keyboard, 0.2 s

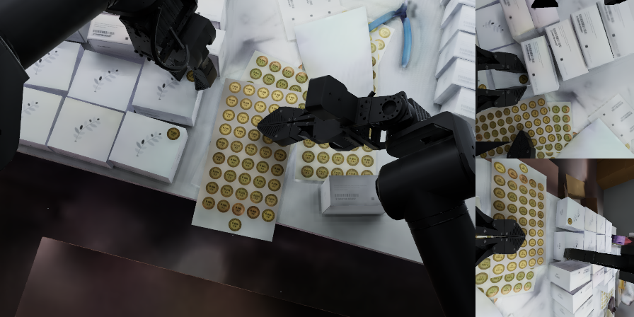R 51 871 277, -70 70 14, 19 -1 98, 0. L -78 834 355, 0 100 0, 88 0 -47, 30. Camera 895, 0 97 25, 100 0 0

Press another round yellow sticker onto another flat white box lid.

L> a1 r5 s2
